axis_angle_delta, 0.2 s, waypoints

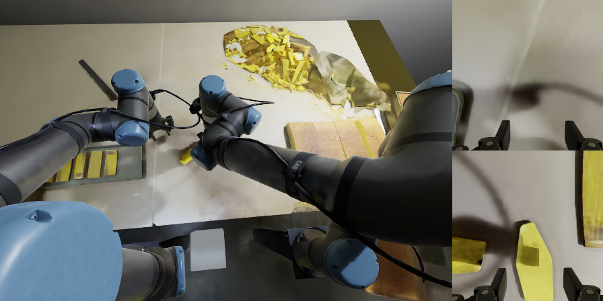R 469 15 46, 0 1 -100, 59 -81 -1, 59. L 481 232 66, 0 0 -100, 34 -94 0, 57. Camera 130 20 765, 36 -7 -93, -8 -100 4

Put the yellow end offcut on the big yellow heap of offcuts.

right position: -0.1 -0.1 -0.2; rotation: -0.59 0.80 0.09 0.3; gripper: 5.9
left position: 0.0 0.0 0.0; gripper: 5.6
